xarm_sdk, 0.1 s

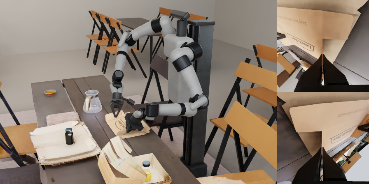R 390 -8 26, 24 51 -83, 4 84 54, 1. L 384 206 26, 26 -48 -84, -9 85 -52, 1. Camera 871 1701 821, -32 -88 -34, -94 34 0
right.set_servo_cartesian([390.3, -7.5, 26.2, 147.0, 10.4, 170.7])
right.set_gripper_position(12)
left.set_servo_cartesian([383.6, 205.8, 25.8, -148.4, 10.5, -167.6])
left.set_gripper_position(11)

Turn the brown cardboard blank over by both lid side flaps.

right.set_servo_cartesian([388.3, -7.4, 23.4, 148.7, 13.0, 171.9])
right.set_gripper_position(0)
left.set_servo_cartesian([381.4, 199.5, 22.3, -149.8, 12.9, -168.4])
left.set_gripper_position(0)
